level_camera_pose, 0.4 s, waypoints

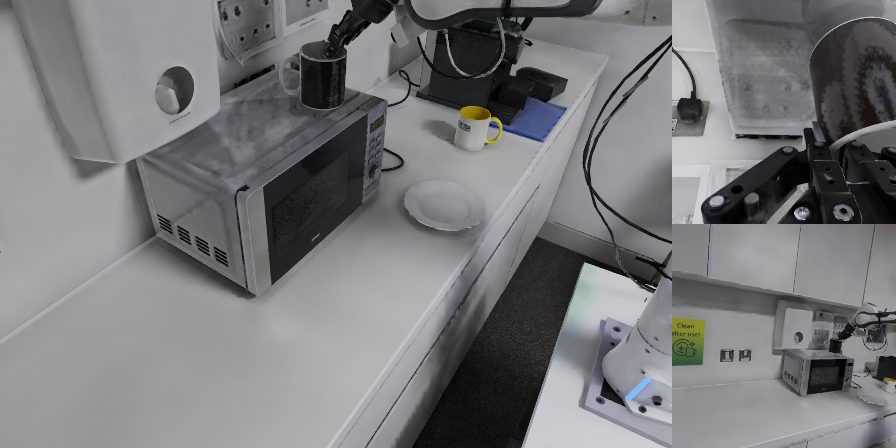R 0 377 955, -52 81 28, -50 -2 -87, 10. Camera 745, 1 65 76, 100 -2 0
R500594489448581528450498413010

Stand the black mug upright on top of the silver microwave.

R494596501450581531447500415000
